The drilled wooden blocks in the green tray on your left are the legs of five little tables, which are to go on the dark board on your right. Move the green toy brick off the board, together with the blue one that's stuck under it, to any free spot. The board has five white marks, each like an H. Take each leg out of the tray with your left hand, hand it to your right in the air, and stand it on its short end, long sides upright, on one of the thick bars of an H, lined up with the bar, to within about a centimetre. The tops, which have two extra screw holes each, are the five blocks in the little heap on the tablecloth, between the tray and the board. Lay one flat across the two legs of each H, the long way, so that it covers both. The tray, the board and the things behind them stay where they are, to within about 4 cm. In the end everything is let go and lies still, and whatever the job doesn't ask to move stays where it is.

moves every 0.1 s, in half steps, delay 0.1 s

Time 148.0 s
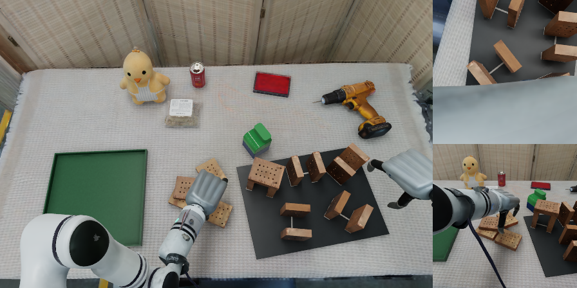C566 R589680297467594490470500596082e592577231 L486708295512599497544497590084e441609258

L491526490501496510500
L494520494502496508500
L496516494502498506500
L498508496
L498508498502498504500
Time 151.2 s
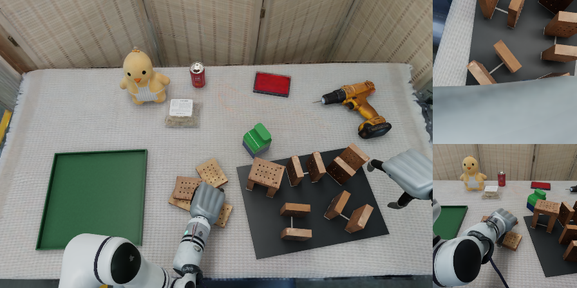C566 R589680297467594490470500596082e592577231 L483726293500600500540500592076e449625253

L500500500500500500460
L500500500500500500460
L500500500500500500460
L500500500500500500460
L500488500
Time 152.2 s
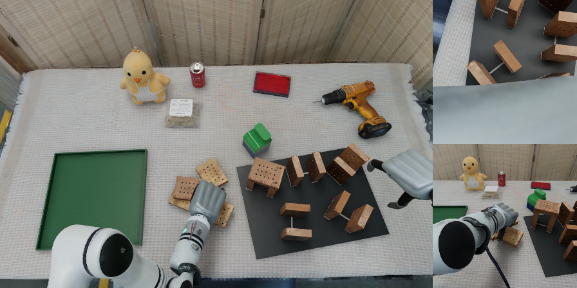C566 R589680297467594490470500596083e592577231 L485718292502600497543501590066e446617256

L554462497491530486490
L554466499491530486490
L556466497493532486490
L556466495495532488490
L558466497499532488490
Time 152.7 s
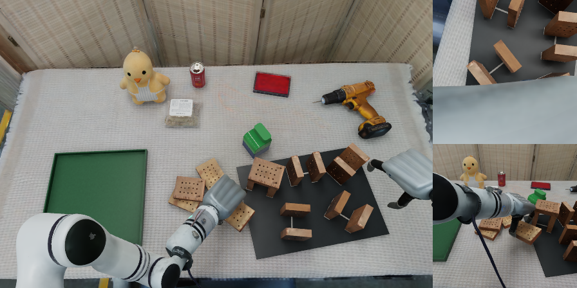C566 R589680297467594490470500596083e592577231 L499709290513598487565501576066e440608259

L558466499501532490490
L556466497500532492490
L558464499502532492490
L558466499506532494490
L556468499508532494490
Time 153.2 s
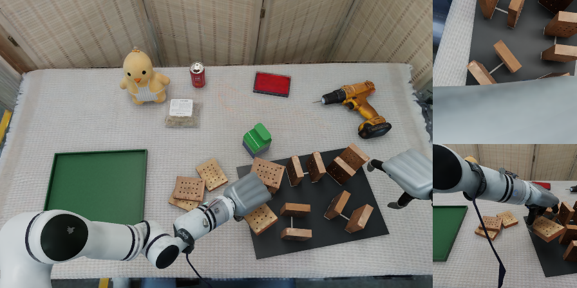C566 R589680297467594490470500596083e592577231 L514701288517597482584495554066e435605259

L558466497508532496490
L558468497510532499490
L560468495512532501490
L558470497516532505490
L558468497518534507490
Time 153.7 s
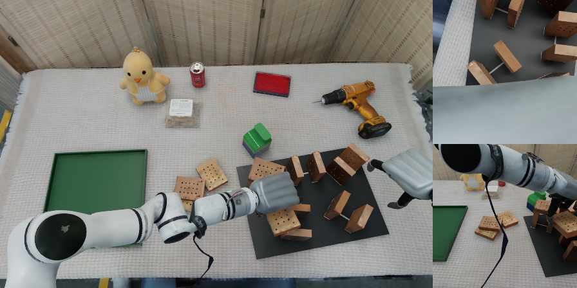C566 R589680297467594490470500596083e592577231 L529693286515597483595491530066e436607259

L560466497520534507490
L534482502518522507490
L530496498514522507490
L534506498513528511490
L530514498518528509490
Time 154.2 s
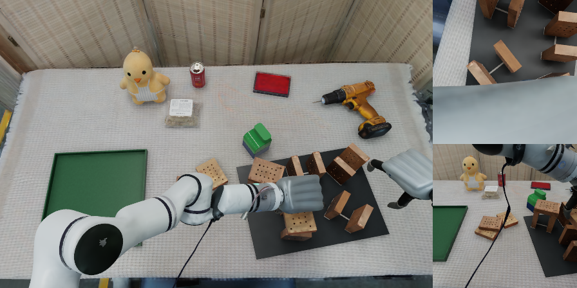C566 R589680297467594490470500596083e592577231 L540689285507599491600494508066e449602257

L514524497514520507490
L504528498506512506490
L508518498506510504490
L506514498506508502490
L504508498
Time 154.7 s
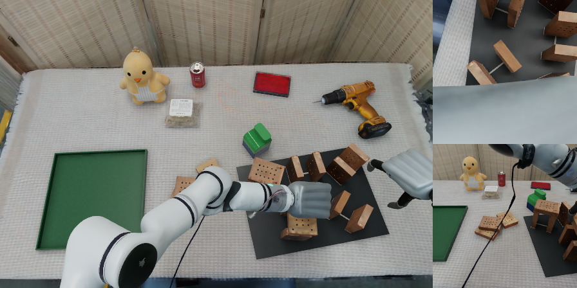C566 R589680297467594490470500596083e592577231 L543694285500600499600500493066e459606253

L504506500
L502508500500502500490
L502512500
L502512502502502502490
L502508500
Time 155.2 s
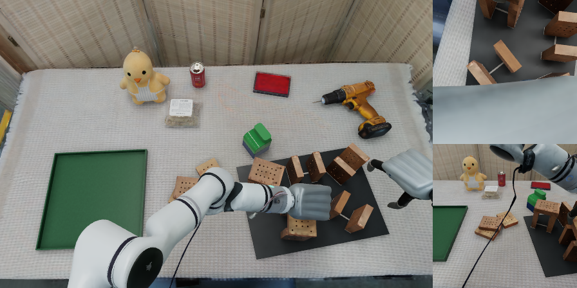C566 R589680297467594490470500596083e592577231 L543697285500600499600500491066e460610252

hold
hold
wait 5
L500504502
L500510502498500498490
L498514500
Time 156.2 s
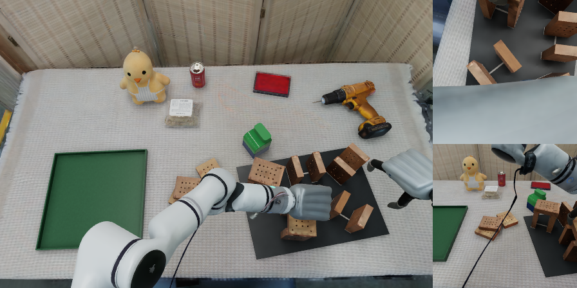C566 R589680297467594490470500596083e592577231 L544698285500600500600500491066e461611252

L496518500
L498516498
L498514498
L498512498
L496512500
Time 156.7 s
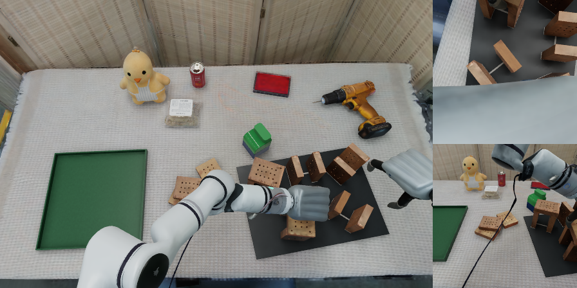C566 R589680297467594490470500596083e592577231 L544701285500600499600500491066e461615251

L496508500
L498504500
hold
L498502498
L498502498
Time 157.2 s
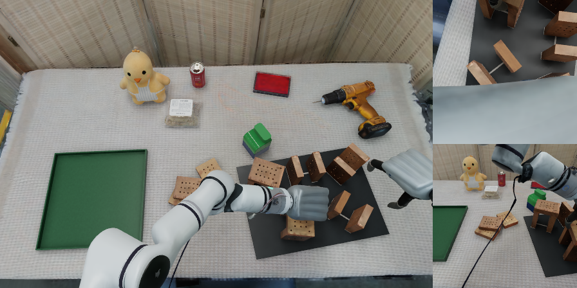C566 R589680297467594490470500596083e592577231 L544702285500600499600500491066e461617250

hold
hold
hold
hold
R490500501500500500505 L498500500500498500528
R480502503500500502505 L498500500500498500528
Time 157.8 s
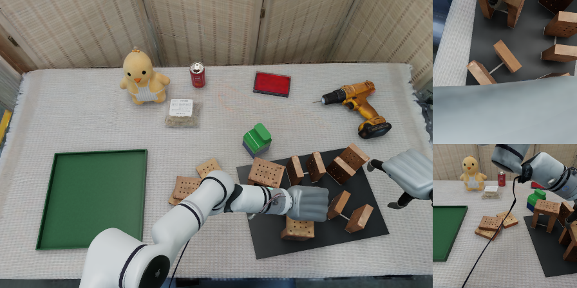C566 R589680297467594490470500596083e591577231 L544702285500600499600500491066e461616251

R458504506500500508500 L500488502498498500524
R446508507499500510500 L500478502500500500506
R434510507499500510500 L494462500500500500500
R434510507499500510500 L488452499498496500500
R434510507497500512500 L466460504496492498500
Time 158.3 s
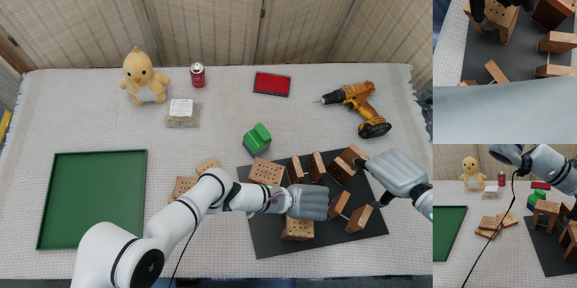C566 R578682298462592490471498596085e591578233 L542697285500600498600500492084e459611253

R436512507497502510500 L448474503492488498500
R436510507498502508500 L432488503488484497500
R434510507497502510500 L432488503488484497500
R434510507499502510500 L428492500488482497500
R434512507497502510500 L430490502490484497500
